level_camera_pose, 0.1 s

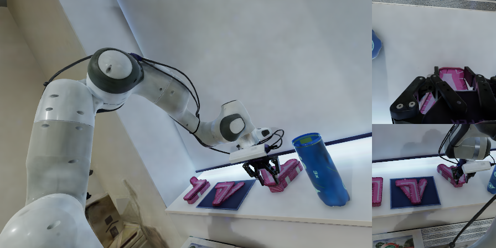R 179 363 666, 0 100 0, -77 0 64, 51. Camera 421, -1 2 100, 89 45 0
R545591416500600500423500564051

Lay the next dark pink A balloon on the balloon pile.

R545591416500600499423500564010
